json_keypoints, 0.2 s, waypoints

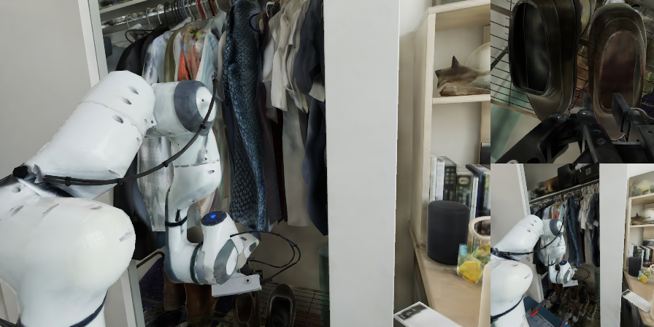R 558 57 -91, 43 3 -90, -42 89 -17, 27. Camera -150 -413 481, 83 53 -17, 53 -85 -7
{"arm": {"points": [506.4, 53.8, 17.5, 568.4, 36.3, -86.5, 548.4, 78.3, -94.8]}}

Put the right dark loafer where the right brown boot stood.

{"arm": {"points": [517.5, 49.7, 13.6, 583.0, 36.2, -88.7, 562.6, 77.6, -96.6]}}
